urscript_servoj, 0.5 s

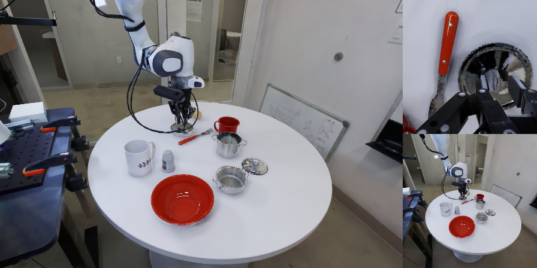R joints 11 49 1 -109 -4 158 -15, 587 132 51, 0 0 -100, -50 87 0, 31. Camera 325 -593 469, 38 76 -52, 91 -41 6
servoj([0.1944, 0.8583, 0.0160, -1.8989, -0.0626, 2.7616, -0.2562])
rq_move(165)

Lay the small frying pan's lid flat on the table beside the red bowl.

servoj([0.1953, 0.8642, 0.0158, -1.8936, -0.0626, 2.7683, -0.2526])
rq_move(254)
